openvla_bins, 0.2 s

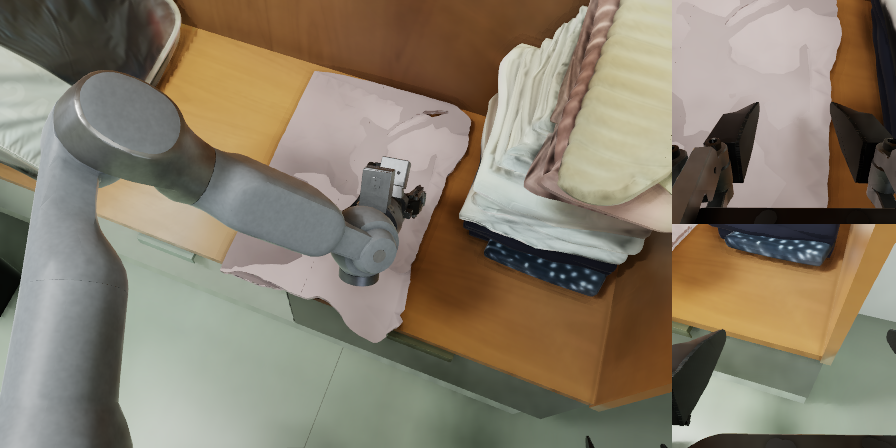R 396 299 737, 10 -50 86, 99 8 -7, 98. L 130 -71 996, 33 -33 88, 94 19 -28, 49. Camera 989, 0 -43 -90

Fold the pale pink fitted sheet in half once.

128 128 128 128 128 128 255 103 125 101 129 128 128 128
